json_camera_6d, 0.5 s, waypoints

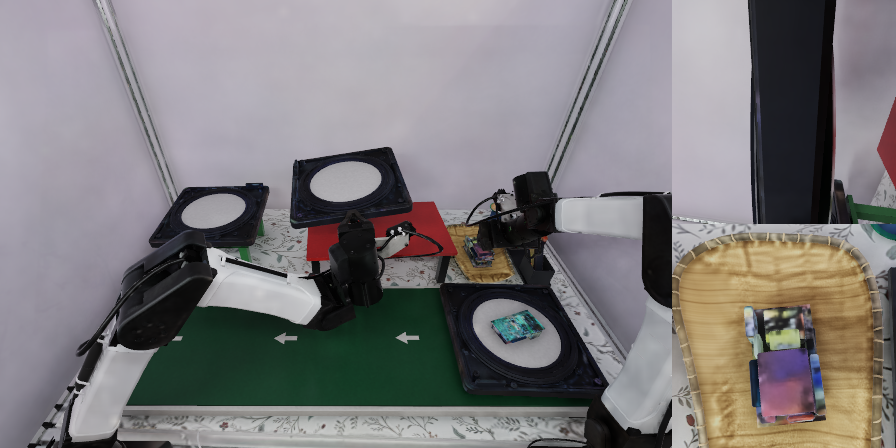R 396 40 845, 0 24 97, 100 -4 1, 78. L 36 -9 699, -6 -65 76, 14 75 65, 21. Camera 667, -2 -80 -60
{"right": {"position": [0.396, 0.040, 0.845], "rotation": [-0.040, -0.971, 0.237, 0.999, -0.038, 0.012], "gripper": 0.078}, "left": {"position": [0.036, -0.009, 0.699], "rotation": [0.989, -0.145, -0.041, 0.137, 0.747, 0.651], "gripper": 0.021}}

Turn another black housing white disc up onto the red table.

{"right": {"position": [0.396, 0.040, 0.845], "rotation": [-0.040, -0.970, 0.238, 0.999, -0.038, 0.012], "gripper": 0.078}, "left": {"position": [0.040, 0.058, 0.748], "rotation": [0.999, -0.028, 0.028, 0.004, 0.787, 0.617], "gripper": 0.000}}
